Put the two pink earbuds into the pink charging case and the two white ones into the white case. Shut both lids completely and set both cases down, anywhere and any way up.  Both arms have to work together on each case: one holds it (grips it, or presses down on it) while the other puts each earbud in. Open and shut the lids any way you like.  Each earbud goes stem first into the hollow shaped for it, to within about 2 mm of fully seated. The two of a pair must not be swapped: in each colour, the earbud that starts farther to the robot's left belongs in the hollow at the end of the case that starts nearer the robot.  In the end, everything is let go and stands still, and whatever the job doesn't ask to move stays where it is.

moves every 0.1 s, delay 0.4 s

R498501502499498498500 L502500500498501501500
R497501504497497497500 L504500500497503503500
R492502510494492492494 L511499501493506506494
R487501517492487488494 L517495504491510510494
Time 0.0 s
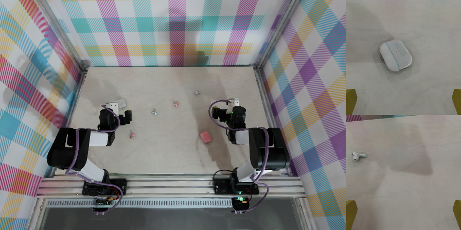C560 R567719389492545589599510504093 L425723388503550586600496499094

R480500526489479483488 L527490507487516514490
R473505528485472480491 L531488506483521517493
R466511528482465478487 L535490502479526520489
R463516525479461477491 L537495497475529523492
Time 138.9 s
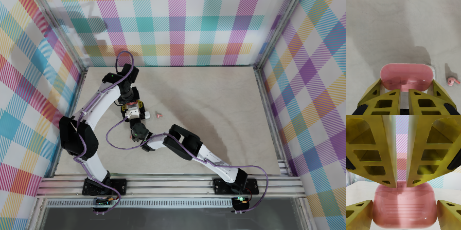C560 R445701390478480596598499522060 L446695387492593535598501522007

R499505500
R500505500
R500504500
R500504500
R500503500
R500503500 L501503501
R500503500 L501506502499501499500
R500503500 L501511503
R500503500 L501515504499502498500
R500503500 L501515505499502497500
R500503500 L502513505499503497500
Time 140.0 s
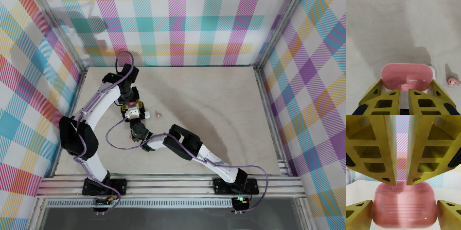C560 R445702390478481596598498522060 L446695388491593536598501522007

R500503500 L503509505499503497500
R500502500 L502507504499503497500
L501506503499502497500
L501506503499502498500
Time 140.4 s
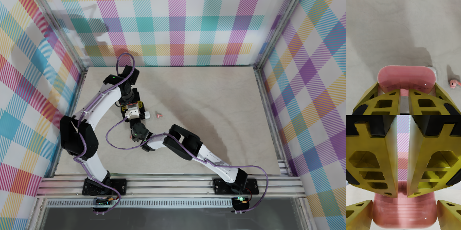C560 R445702390478481596598498522060 L446698388492593536598500522007

L501505502499502498500
L501505502498502498500
L501505502498502498500
L501505501
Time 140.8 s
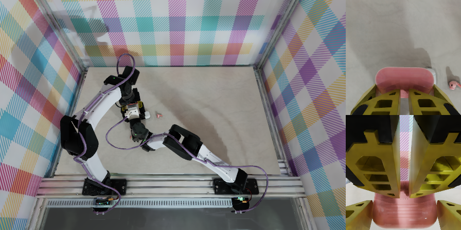C560 R445702390478482596598497522060 L446699388492593536598500521007

L500504501
L500504501
L500504501
L499503500
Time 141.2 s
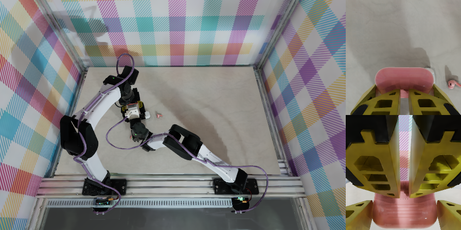C560 R445703390478482596598497522060 L446699389494593536598498520007

R500498499 L499502499
R499497499 L499501499
R499497499 L499501499
R500497499
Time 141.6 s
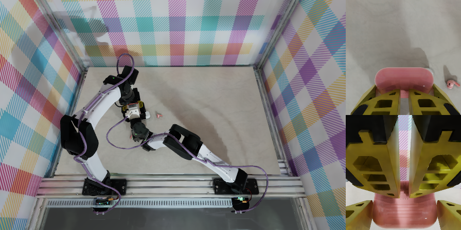C560 R446703391478482596598496521060 L447700389495593536598498519007

R500497499
R500497499
R500497499 L499500500
R500497499
R500496499 L498498502
R499496498 L497496503
R499496498 L497495505
R499496498 L496494506
R499496498 L496494508
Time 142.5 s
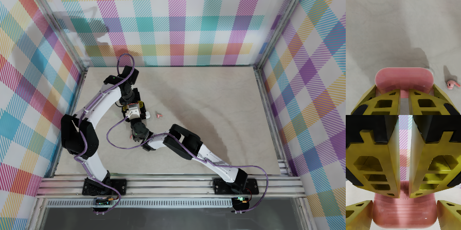C560 R446704391478483596598496521060 L447700389495593535598498519007

R499496498 L495493509
R499497498 L495493511503499501500
R498497498 L494493513504499501500
R498497498 L494494515504499501500
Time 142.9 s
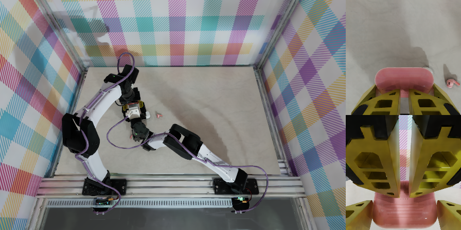C560 R446704391479482596598496521060 L447700389496594533598498518007

R498497498 L493494517504498501500
R499497498 L493495517505498501500
R499496498 L494496516504498501500
R499495498 L495498512503499502500
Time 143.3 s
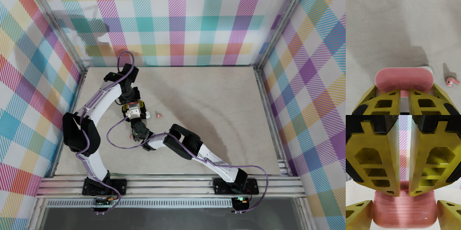C560 R446704391479482596598496521060 L447699390496595531598498518007

R500496500 L497500509
R500501503 L499499504
R500503505499500497490 L499494503
R500503505499500497490 L499494503
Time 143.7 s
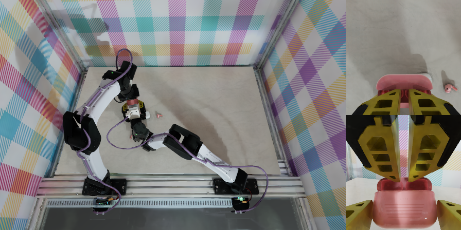C560 R446702390478480596598499522060 L445699394496594534598497519007

R500503505499500497490 L499494503
R500503505 L499494503
R499503504 L499494503
R499503503 L499494502
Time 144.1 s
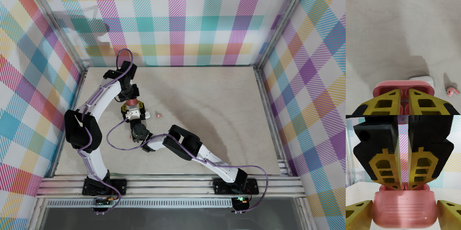C560 R446702389479479596598500522060 L445700395496594533598498519007

R499504502 L499495501
R499505501499500497490 L499496501
R499505501 L500496500
R500504501 L502497500
R500504501 L502498499
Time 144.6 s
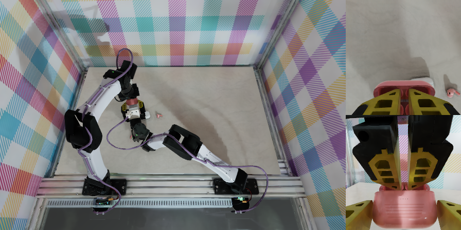C560 R446701390478479595597500522060 L445699395495594534598499519007

R500503500 L502498499
R500503500 L501498500
L501498500
L501498500
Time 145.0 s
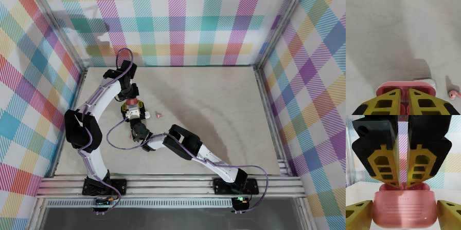C560 R445702390478480595597499523060 L444699396493594535598500520007

L502498499
L502498499
L502498499
L501498500
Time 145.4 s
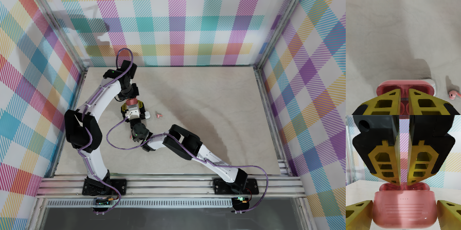C560 R445702390477480595597498523060 L444699396494594535598499520007

L501498500
L501498500
L501498500
L501498500
L501498500
L501495499
L500491498
L500482496
L499475491
R503500496 L499475488497499500500
R506499493499500499490 L499478485496498500500
R516498483497499498490 L504489484493495497500
R525491475497499498490 L509499483491491495500
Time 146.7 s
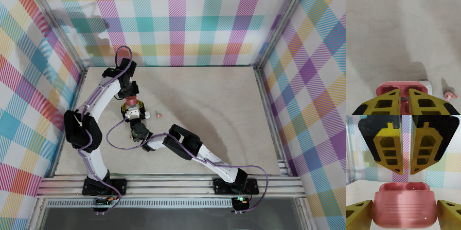C560 R445702390477480595597498523060 L445694397495592538598497520007

R534479461497498500490 L518516484487484490500
R539469451497497503490 L524531485483479487500
R549468439496496502490 L532552485477470484512
R556470435496497502490 L537566483473464482512
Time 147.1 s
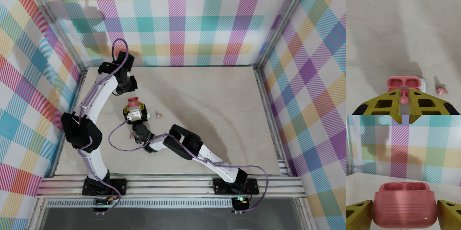C560 R450708387476487596597490523060 L446685396497592539597494522007

R557474439496499502490 L542573481470457482515
R554478445496500502490 L544574479469454483509
R546484456496501502490 L542570479469453487511
R541489464496502501490 L539565479470454490507
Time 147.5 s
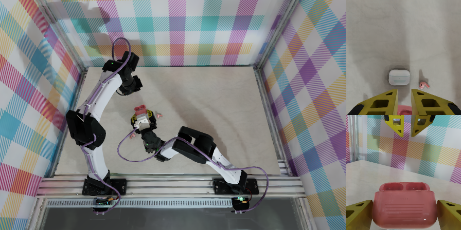C560 R463702368467494594593483531060 L455693395504596527589484543018

R530496477497503500490 L533553481474460494508
R524502485497504498490 L526545481476465496505
R516506493497505498490 L518534483480473499500
R512506497498505499490 L511528484483479500500
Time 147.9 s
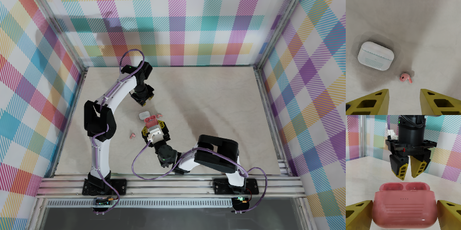C560 R476694351462496593592483536060 L468713392512599506562488577032

R510505498498504500490 L505522483486486502500
R509504499498504501490 L501518483488491503500
R509504499498503501490 L499517483489494503500
R509503499498503501490 L498517484489496503500
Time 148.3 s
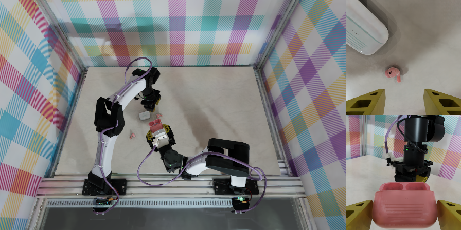C560 R479693347463498593591481536060 L476721391518598497539496592037

R507502499499503501490 L497517484490497503500
R504501499 L497517484490497504500
R502501500 L497516485491498504500
L497512487492499503500
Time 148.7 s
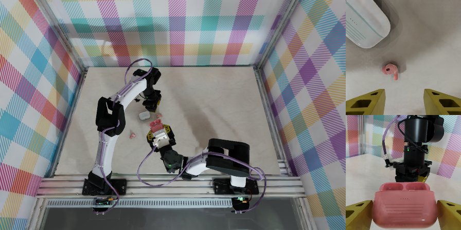C560 R481694347464499593592482535060 L476721390519598496534497594037

L497506491495500502500
L498501495
L498499498
hold
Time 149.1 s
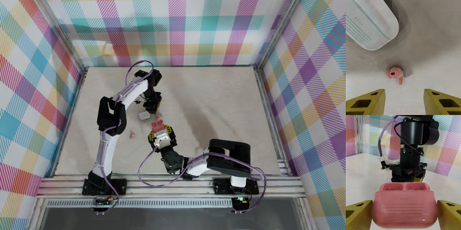C560 R482694347466499594593482533060 L476725388517598490532505595037

hold
hold
L501501499
L503503498500502500500
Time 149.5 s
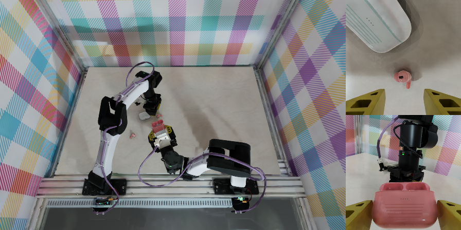C560 R482694347466499594593482533060 L476726386516598487532507595037

L504508497500503500500
L506512496500504500500
L505515496501504500500
L505515499502503499500
